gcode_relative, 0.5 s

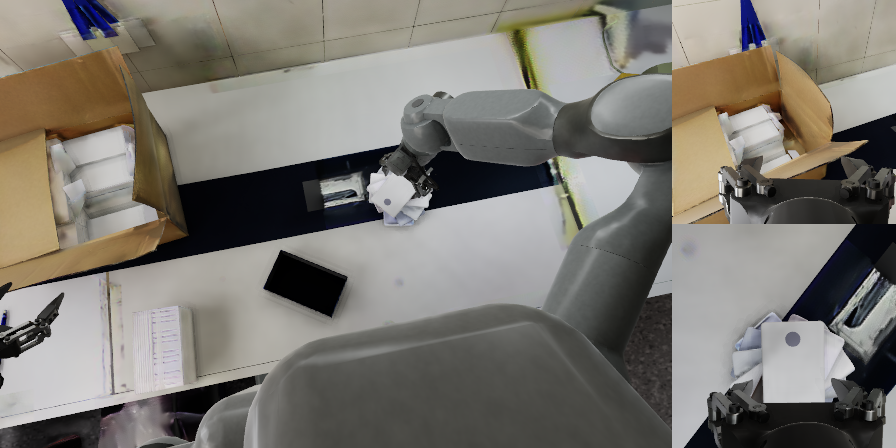R 467 -238 87, 0 1 -100, 77 63 0, 89. L 301 461 374, 76 -28 -59, -37 -93 -3, 89. Camera 113 -4 1081, 28 -5 -96, -19 -98 0

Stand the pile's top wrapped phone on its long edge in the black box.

T1 G91 G1 X-0.8 Y5.6 Z-14.6
